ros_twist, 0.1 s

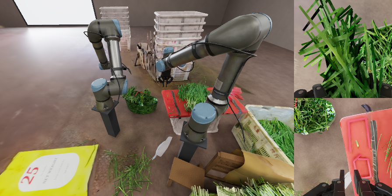R 334 -54 145, 1 -1 -100, 28 -96 1, 20. L 487 522 -49, 0 -1 -100, -2 -100 1, 68. Camera -533 -241 745, 70 29 -65, 38 -92 0

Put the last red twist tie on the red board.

right_twist: {linear: {x: 0.145, y: 0.269, z: -0.024}, angular: {x: 0.00, y: -0.01, z: -0.20}}
right_gripper: {position: 0.020}
left_twist: {linear: {x: 0.000, y: 0.000, z: 0.000}, angular: {x: 0.00, y: 0.00, z: 0.00}}
left_gripper: {position: 0.028}
